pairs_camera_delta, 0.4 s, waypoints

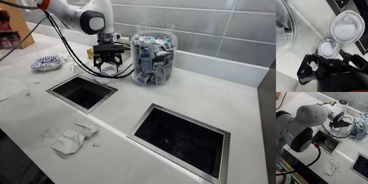R -163 -112 763, -3 79 61, -97 12 -20, 88. Camera 381, -1 -79 -61

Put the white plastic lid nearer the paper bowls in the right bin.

position x=+5 y=+6 z=-12 rotation rx=-0.2 ry=+0.4 rz=-2.2 grip=+1
